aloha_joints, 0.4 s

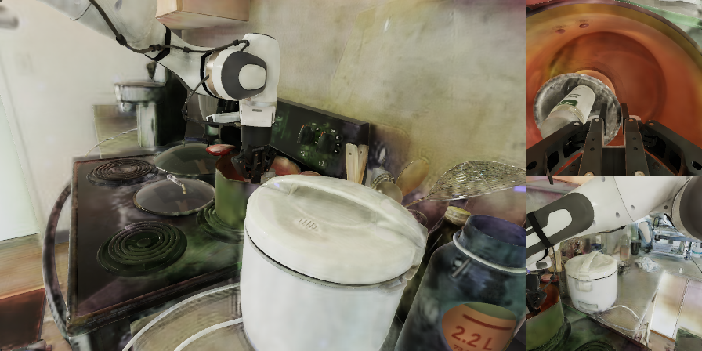R joints 5 30 10 -85 -7 115 93, 683 154 88, 0 -1 -100, -98 -22 0, 20. Camera 352 -399 392, 50 77 -39, 85 -52 8
[0.091, 0.518, 0.172, -1.490, -0.125, 2.012, 1.627, 0.23]

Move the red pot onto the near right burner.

[0.079, 0.348, 0.181, -1.566, -0.096, 1.918, 1.614, 0.23]
